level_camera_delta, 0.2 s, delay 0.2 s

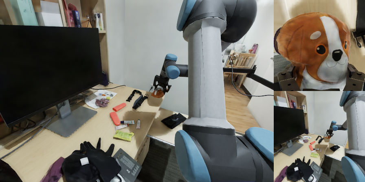R 205 453 884, -11 98 17, -83 -18 53, 60. Camera 533, 3 46 89, 100 -6 0

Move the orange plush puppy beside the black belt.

R482548531500488500525
